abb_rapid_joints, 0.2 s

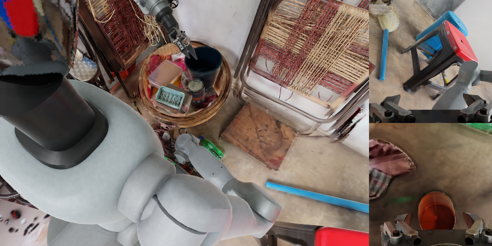R joints -28 65 -57 87 114 -24 65, 267 -42 39, 3 1 -100, 14 -99 0, 83. L joints 117 52 -56 -79 -111 20 75, 462 82 572, -23 -87 -44, -72 -16 68, 97. Camera -28 -249 1122, 40 30 -86, 60 -80 0
T_ROB_R: MoveAbsJ [-27.8,65.0,-56.9,86.9,113.8,-24.0,65.3], vmax, fine, tool0;
T_ROB_R: g_MoveTo 83.0;
T_ROB_L: MoveAbsJ [117.0,52.1,-55.8,-79.3,-111.3,19.7,74.8], vmax, fine, tool0;
T_ROB_L: g_MoveTo 96.6;

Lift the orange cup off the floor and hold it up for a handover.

T_ROB_R: MoveAbsJ [-26.5,65.4,-58.6,86.2,115.0,-23.4,64.9], vmax, fine, tool0;
T_ROB_R: g_MoveTo 42.5;
